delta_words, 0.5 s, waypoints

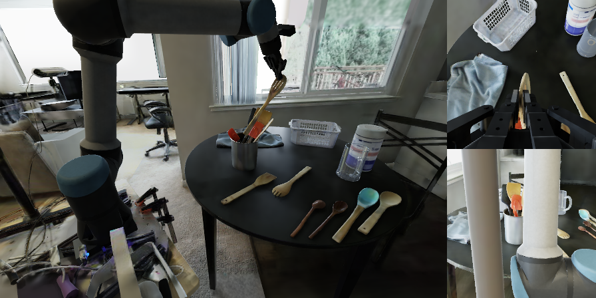R 228 67 809, 41 85 33, 36 18 -91, 5. Camera 509, -1 45 89, 100 3 0

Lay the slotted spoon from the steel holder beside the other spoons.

R right 77 down 95 near 109 tipnear 23 ccw 1 tipleft 11 close 5
